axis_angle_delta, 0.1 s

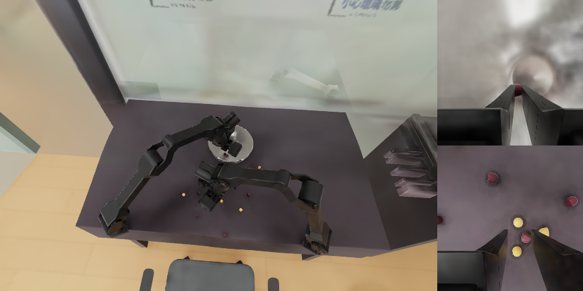R 159 8 45, 12 17 -98, 84 -54 0, 25. L 398 -12 51, 28 -17 -94, -53 -85 0, 7. Camera -193 -19 936, 56 3 -83, 8 -100 1

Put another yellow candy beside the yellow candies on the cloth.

right position: 0.3 0.4 -2.0; rotation: -0.09 -0.79 -0.60 0.3; gripper: 2.5
left position: 0.0 0.0 0.0; gripper: 0.8
